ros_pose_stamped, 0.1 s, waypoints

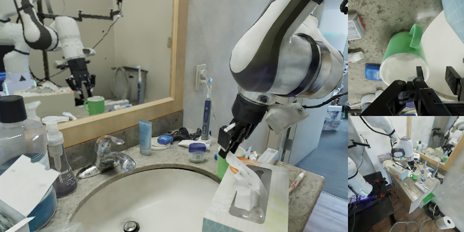R 535 -58 104, 30 0 -95, 1 100 0, 38. Camera 242 426 386, 68 -65 -33, -68 -73 4
pose: {position: {x: 0.5353, y: -0.0576, z: 0.1041}, orientation: {x: 0.007, y: 0.988, z: -0.001, w: 0.154}}
gripper: {position: 0.0376}

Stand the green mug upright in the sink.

pose: {position: {x: 0.5495, y: -0.0643, z: 0.0768}, orientation: {x: -0.010, y: 0.988, z: -0.013, w: 0.152}}
gripper: {position: 0.0379}
